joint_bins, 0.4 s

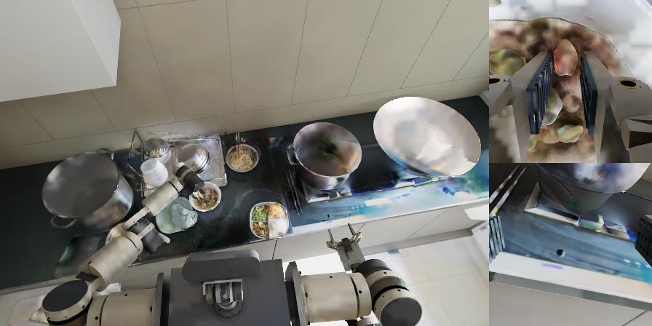R joints 47 -94 79 118 -54 -9 -152, 294 -445 125, 94 2 -34, 12 -95 28, 76. L joints -144 -114 141 -34 -28 76 -113, 542 136 40, 13 -13 -98, 90 -40 18, 17. Camera -105 -50 1325, 53 -2 -85, -8 -100 -2

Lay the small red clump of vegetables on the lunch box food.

128 128 128 128 128 128 128 255 130 129 129 123 129 130 127 37
